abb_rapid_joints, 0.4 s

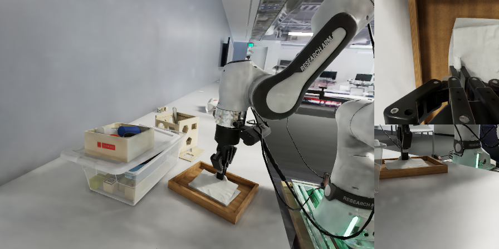R joints 2 -15 7 -159 3 146 29, 376 55 40, 1 1 -100, 38 92 1, 8. Camera 363 617 368, 23 -93 -30, -96 -26 8
MoveAbsJ [1.6,-14.7,7.0,-159.5,3.3,146.1,29.0], vmax, fine, tool0;
g_MoveTo 8.4;

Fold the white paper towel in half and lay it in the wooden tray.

MoveAbsJ [1.2,-13.5,6.7,-159.1,2.2,146.6,28.3], vmax, fine, tool0;
g_MoveTo 0.0;
